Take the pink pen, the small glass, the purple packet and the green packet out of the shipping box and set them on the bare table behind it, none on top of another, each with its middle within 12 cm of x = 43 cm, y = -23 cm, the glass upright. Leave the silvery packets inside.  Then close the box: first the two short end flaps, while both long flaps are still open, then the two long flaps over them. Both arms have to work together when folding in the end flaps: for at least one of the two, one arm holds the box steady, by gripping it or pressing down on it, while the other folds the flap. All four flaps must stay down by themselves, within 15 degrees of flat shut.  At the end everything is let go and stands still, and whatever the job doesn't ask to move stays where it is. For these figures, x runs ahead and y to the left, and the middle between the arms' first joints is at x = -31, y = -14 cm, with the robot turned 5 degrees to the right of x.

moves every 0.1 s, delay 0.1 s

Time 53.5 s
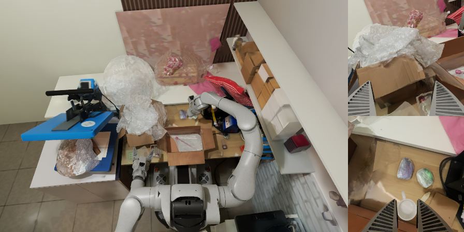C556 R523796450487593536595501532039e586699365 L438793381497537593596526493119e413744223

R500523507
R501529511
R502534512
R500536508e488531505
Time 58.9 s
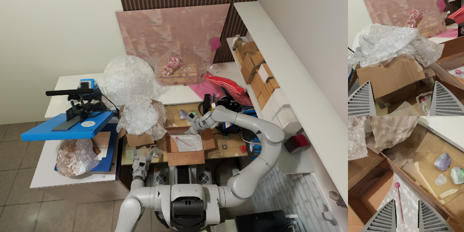C556 R515793414466589531568501573044e611711352 L438793381497537593596526493119e413744223

R502530488498496500500
R501534492500494501500
R501537491500494501500
R500525492500497501500
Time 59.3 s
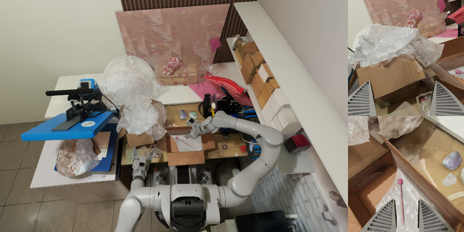C556 R515804411463588529563501578044e613719350 L438793381497537593596526493119e413744223

R500521494500497501500
R500521496500496501500
R500522494500497500500
R500518495500498500500e501515496
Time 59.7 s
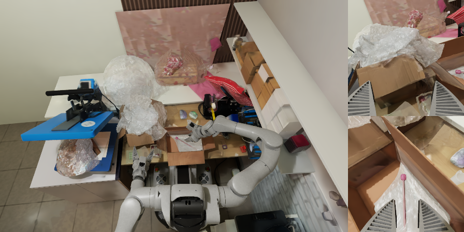C556 R515812409461588527559501581044e615724348 L438793381497537593596526493119e413744223

R500514497e501514497
R502513496499498500500
R502508497
R502506500
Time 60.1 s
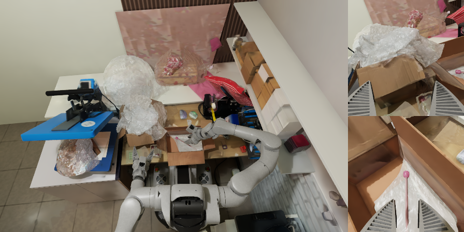C556 R515817408459588526557502582044e615728347 L438793381497537593596526493119e413744223

R502506500
R501507500501499500500
R501507500
R500507498500498500500
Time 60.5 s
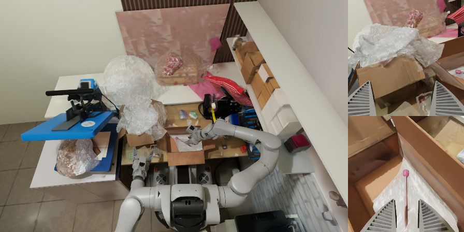C556 R515819408459587527557501582044e615729346 L438793381497537593596526493119e413744223

R500506499
R501505500
R501503500
R501502501
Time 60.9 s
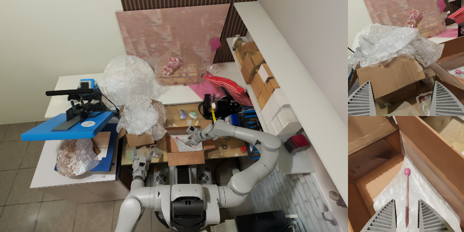C556 R515820408459587526555502583044e616730346 L438793381497537593596526493119e413744223

hold
hold
hold
hold
hold
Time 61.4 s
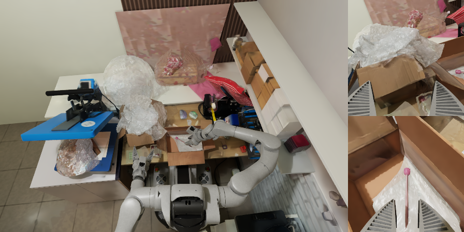C556 R515821408459587526555501583044e616730346 L438793381497537593596526493119e413744223

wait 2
R502506499
R503511498499501499500
R502517498
R500517499
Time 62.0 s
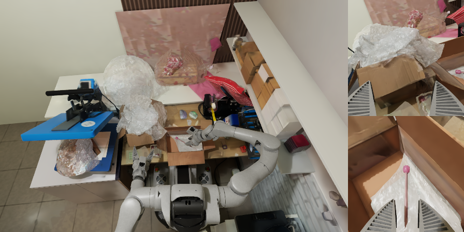C556 R516824408460588526556501583044e615731346 L438793381497537593596526493119e413744223

R499513500
R498511500
R498510500
R498509500
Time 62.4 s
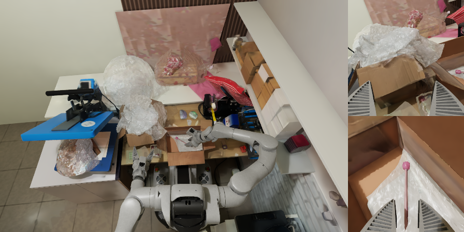C556 R516829408460588526556501583044e614734346 L438793381497537593596526493119e413744223

R498507500
R499506500
R499505500
R499505500
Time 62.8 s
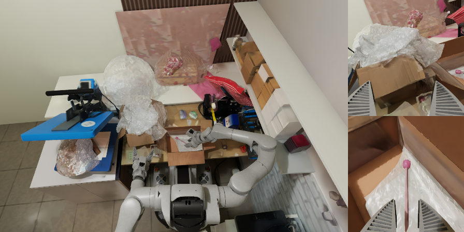C556 R515831408460588526556501583044e614735346 L438793381497537593596526493119e413744223

R499505500
R499505500
R499503500500500499495
R499501500500500499495
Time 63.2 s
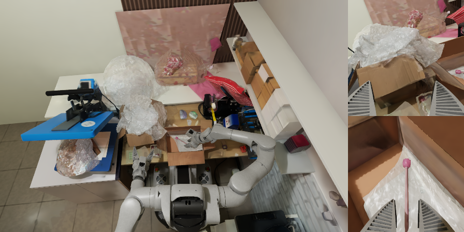C556 R515833408460588526556501583043e613736346 L438793381497537593596526493119e413744223

R501500499500500500492e500504499
R502500499500500500492e501504498
R502502498500500499492
R501500498500500499492
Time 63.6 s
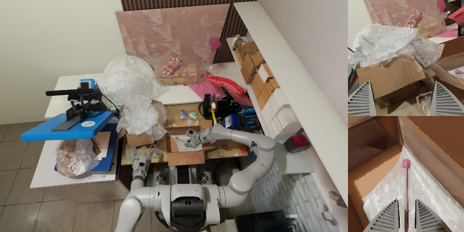C556 R514833409460588526556501583031e613737346 L438793381497537593596526493119e413744223

R501500499499500500492
R501500499499500500492
R501500500500500500492
R501500501500500500492
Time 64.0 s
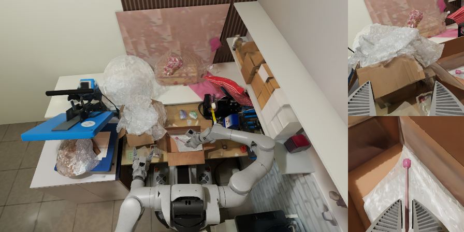C556 R515833408460588525556501583018e613737346 L438793381497537593596526493119e413744223

R500500500500500500493
R500500500500500500495
R499500501500500500495
R499500501500500500495
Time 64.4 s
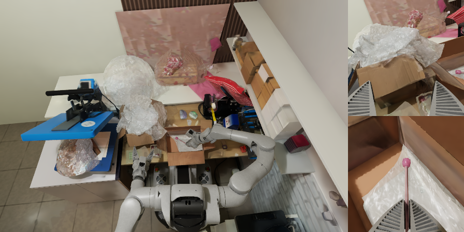C556 R515833408460588525556501583007e613737346 L438793381497537593596526493119e413744223

R500500501500500500495
R500500500500500500495
R500500500500500500495
R500500500500500500506
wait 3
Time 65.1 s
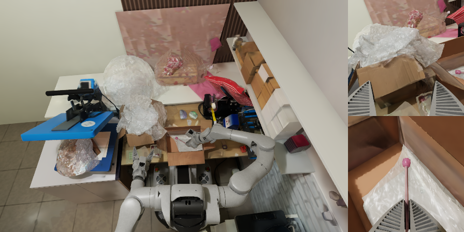C556 R515833408460588525556501583007e613737346 L438793381497537593596526493119e413744223

R500493499
R501487497
R501474495
R502465493
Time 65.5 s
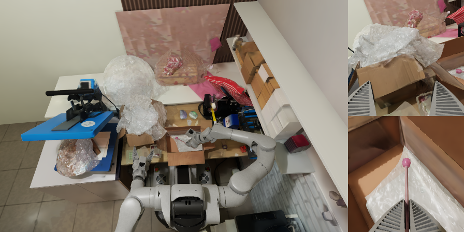C556 R515830407460588525556502583007e613735346 L438793381497537593596526493119e413744223

R503454492500501497500
R504447490499502495500
R503442493500501494500e492473514
R502440495500501494500e490468515
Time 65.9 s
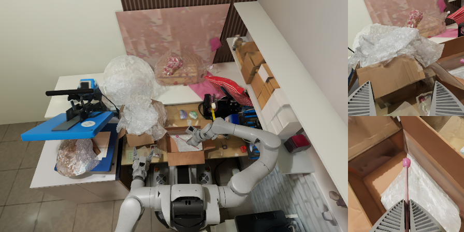C556 R516812402465590524558501581007e614726349 L438793381497537593596526493119e413744223

R499443502500501496500
R496440515502501499500
R491443526503501502500
R489447532504502505500
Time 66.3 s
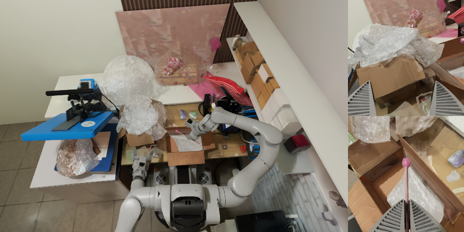C556 R515790404468592524559500580007e609715354 L438793381497537593596526493119e413744223

R486456537504503506500
R485464542504503506500
R486482541503504504500
R489497537502505503500e486493509
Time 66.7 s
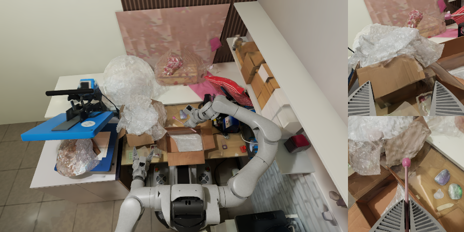C556 R510774419462588530563500578007e605709357 L438793381497537593596526493119e413744223

R488505535502505503500e486496508
R491498525502503502500
R492506523501503501500
R493515528501505501500
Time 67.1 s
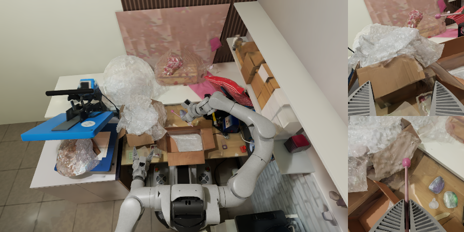C556 R506775431461586534567501574007e600708360 L438793381497537593596526493119e413744223

R491520531501506502500
R494514520501504501500
R494516519501504501500
R494519527501505501500
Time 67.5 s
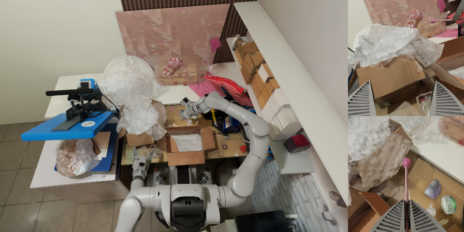C556 R504780441462585537572501570007e595712363 L438793381497537593596526493119e413744223

R493523531501506501500
R493516519501503501500
R493517518501503501500
R493521525501505501500
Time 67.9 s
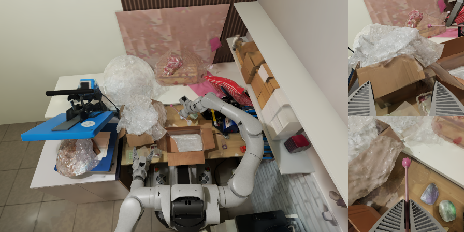C556 R502787450464584541576501565007e590716365 L438793381497537593596526493119e413744223

R492525528501505501500
R494516517
R494519514500502500500
R494526518501503500500
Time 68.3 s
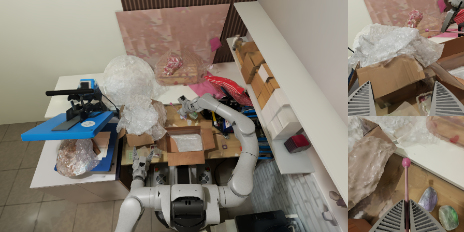C556 R500794459465583544579501561007e583720367 L438793381497537593596526493119e413744223

R493531519501503501500
R493534514
R494536511500502500500
R495533508
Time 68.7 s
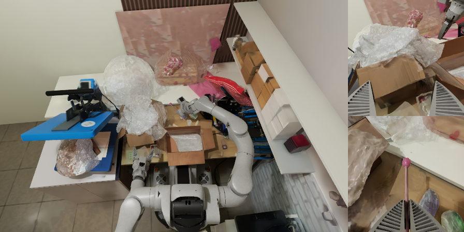C556 R498806466466582546581501558007e577727368 L438793381497537593596526493119e413744223

R494533506e487524497
R495536505e487526496
R495535500
R495532501
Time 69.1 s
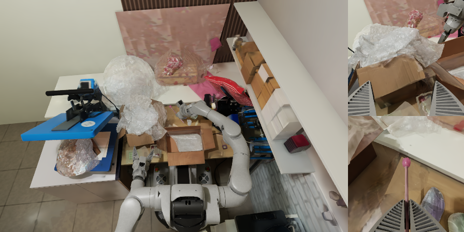C556 R496819468467583546582501558007e571734367 L438793381497537593596526493119e413744223

R496528503
R497525503
R497519503
R498516502
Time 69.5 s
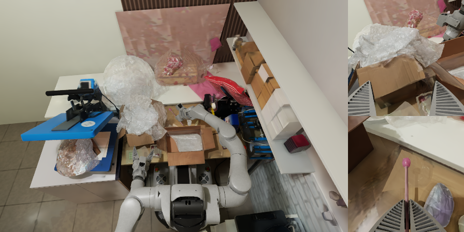C556 R495829469467583546582501557007e567740366 L438793381497537593596526493119e413744223

R498513501
R499511501
R499509501
R499507501
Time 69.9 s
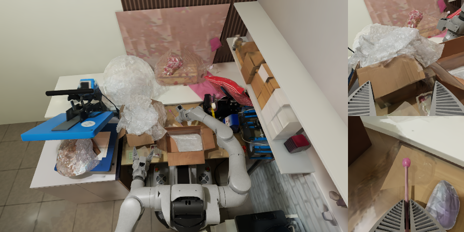C556 R495834469467583545582501557007e564742365 L438793381497537593596526493119e413744223

R499505501
R500505502
R500505502
R500506501
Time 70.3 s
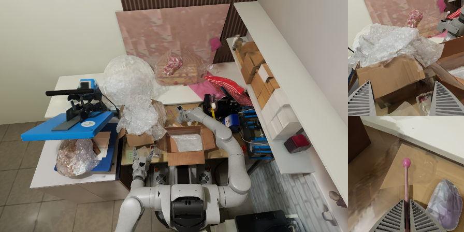C556 R495836469467583545582501557007e563743364 L438793381497537593596526493119e413744223

R500505500
R500504500501500500522
R501502501501500500522
R501501501500500500514
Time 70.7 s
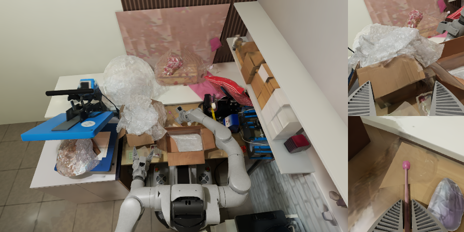C556 R495837469467582546582501557020e563744364 L438793381497537593596526493119e413744223

hold
hold
hold
hold
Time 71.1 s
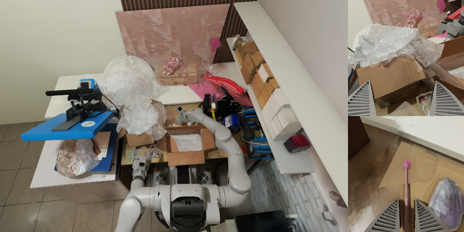C556 R495838469467582546582502557027e563744364 L438793381497537593596526493119e413744222

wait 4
R501493500 L504504498500502499492
R501486499 L508508496501504497492
R503474496 L515514493502508495484
R503465494 L519518491502510494484
R504466495 L517518491501509495484
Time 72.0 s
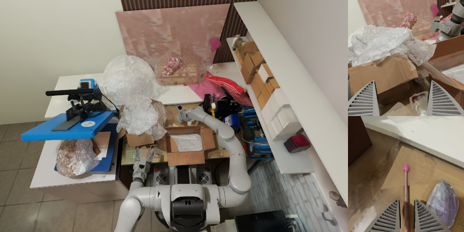C556 R495831468467582546582501558027e567741365 L442796380506535594597521486100e413741222

R505467492500498499500 L518516492501509495484e502501499
R506466488499495498500 L522515493502510494484e503506500
R506463487498494498500 L521515494502509494484
R503474491498497499500e508490501 L514509497502506496484
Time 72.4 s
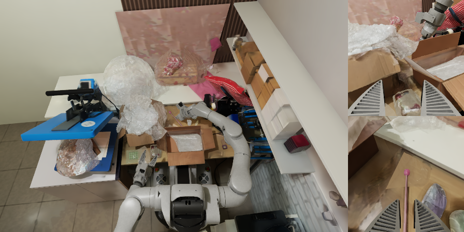C556 R498818465467583544579499561027e574734367 L450803377521532592595514473073e413741222

R504475487498494498510e507489501 L518508498502506496484
R509479478497489495509 L526510497502508495484
R509475480497489495505 L525509497502508495484e501514506
R510474480497488494507 L519506499502505497484e503512504
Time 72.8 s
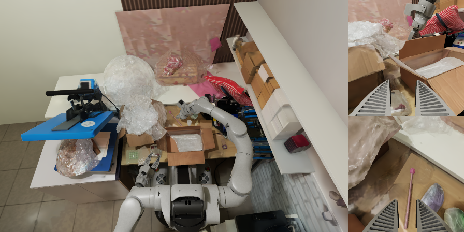C556 R499809459466586537572498570035e577727368 L459807375532528590593509464046e411744224

R511474476497485492507 L513504500501503498484
R508481485498490495500 L508502500501502499484
R507480485498490495507 L504500500501502499484
R510479477497486493507 L501499500500501500486
